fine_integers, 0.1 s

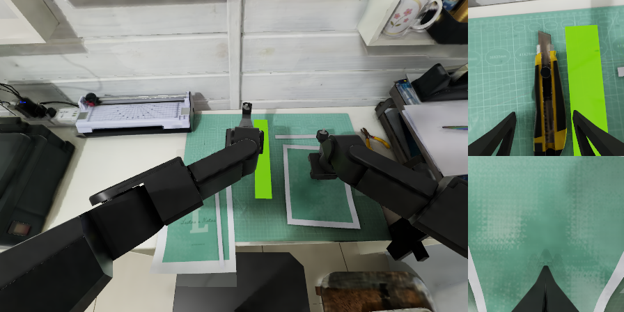R 473 -230 25, -1 -1 -100, 2 -100 1, 0. L 583 -3 46, 50 -1 -87, -6 -100 -2, 65. Base. Camera 217 26 612, 49 0 -87, 0 -100 -1
47251,-22975,2475,31343,277,-110,0,58340,-276,4555,-30257,1067,-8102,6492,0,0,0

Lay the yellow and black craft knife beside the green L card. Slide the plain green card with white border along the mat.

47397,-23008,2543,31335,226,-36,0,58235,-135,4298,-30238,1040,-8020,6566,0,0,5
